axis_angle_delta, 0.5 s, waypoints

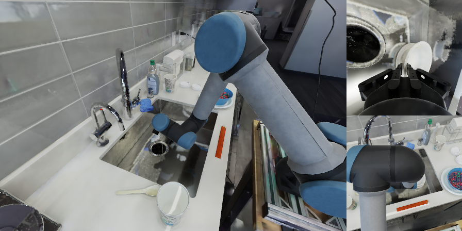R 535 -135 53, -6 -59 -81, -7 -81 59, 13. Camera 317 475 698, 30 -74 -60, -91 -40 4

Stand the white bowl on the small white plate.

position: 0.0 -0.1 -0.5; rotation: 0.93 -0.38 -0.02 1.3
